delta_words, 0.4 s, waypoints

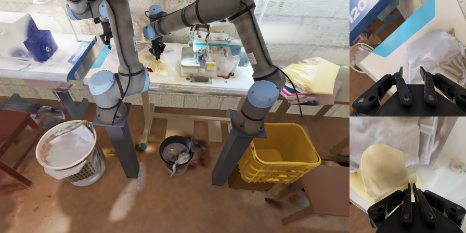R -96 721 1134, 0 100 1, 73 0 69, 9. L -386 649 1144, 0 100 0, 67 0 74, 52. Camera 1512, 2 76 65, 100 -3 0

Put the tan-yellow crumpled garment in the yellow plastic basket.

R left 17 up 151 near 18 tipaway 0 close 9 L right 0 tipaway 0
